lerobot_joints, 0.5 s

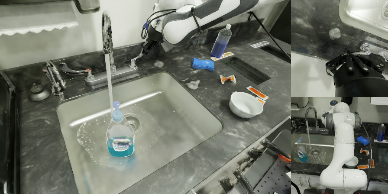R joints 0 40 8 -89 -15 153 3, 800 93 77, 41 1 -91, -21 97 -9, 0. Camera 257 530 467, 54 -46 -71, -58 -81 8
{"j1.pos": 0.4, "j2.pos": 40.1, "j3.pos": 7.6, "j4.pos": -89.3, "j5.pos": -15.1, "j6.pos": 153.4, "j7.pos": 3.5, "grip.pos": 0}

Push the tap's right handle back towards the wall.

{"j1.pos": 0.8, "j2.pos": 30.9, "j3.pos": 7.1, "j4.pos": -101.9, "j5.pos": -14.6, "j6.pos": 157.1, "j7.pos": 9.4, "grip.pos": 59}
